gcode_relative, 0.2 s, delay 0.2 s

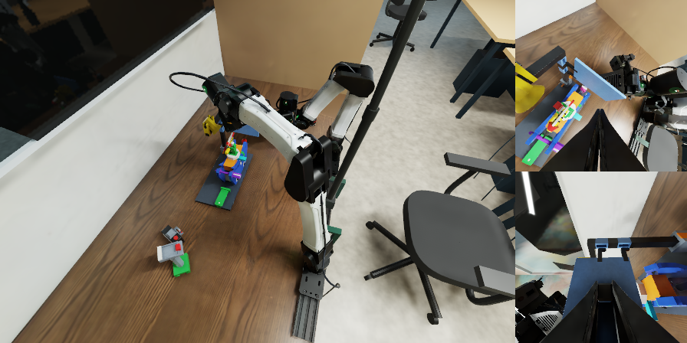R 381 -149 203, 86 52 -1, 0 -2 -100, 18. L 358 -66 288, 11 -71 -70, -78 -50 38, 0. Camera 117 508 782, 19 -59 -79, -95 -31 0

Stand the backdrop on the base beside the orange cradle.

T1 G91 G1 X0.7 Y0.1 Z0.7 A0.0 B0.0 C0.0 S4.1
